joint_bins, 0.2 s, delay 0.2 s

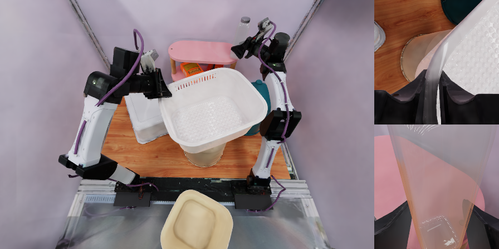R joints -4 124 131 0 -46 7, 606 -222 422, 74 67 7, 67 -74 -3, 60. L joints -26 88 122 -72 14 -26, 289 103 418, 59 -56 -59, -31 -82 48, 13. Camera -112 11 859, 51 2 -86, 2 -100 -2

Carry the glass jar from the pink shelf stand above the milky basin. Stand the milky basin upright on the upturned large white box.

128 128 128 127 128 128 58 127 128 128 129 127 127 0
